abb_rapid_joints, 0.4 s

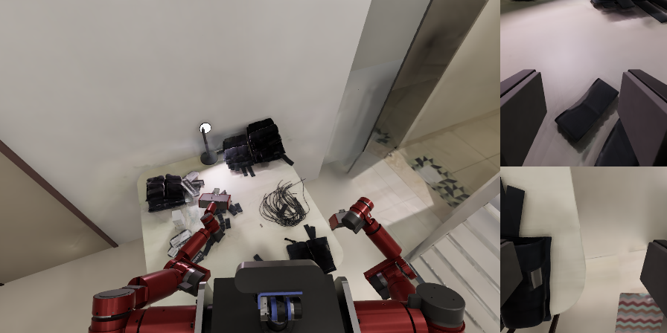R joints 139 -79 50 88 36 -110 -147, 433 -361 121, 17 3 -98, 18 -98 0, 77. L joints -117 -110 111 -39 58 25 -61, 681 225 44, 83 -9 -55, -11 -99 0, 44. Camera -85 39 1232, 62 1 -78, -2 -100 -3
T_ROB_R: MoveAbsJ [139.4,-79.1,50.0,87.5,35.6,-109.9,-147.4], vmax, fine, tool0;
T_ROB_R: g_MoveTo 77.2;
T_ROB_L: MoveAbsJ [-116.8,-109.8,110.6,-38.8,57.6,25.2,-60.5], vmax, fine, tool0;
T_ROB_L: g_MoveTo 43.7;

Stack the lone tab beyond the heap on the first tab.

T_ROB_R: g_MoveTo 77.8;
T_ROB_L: MoveAbsJ [-118.3,-98.5,125.3,-43.0,17.9,19.7,-33.6], vmax, fine, tool0;
T_ROB_L: g_MoveTo 41.8;
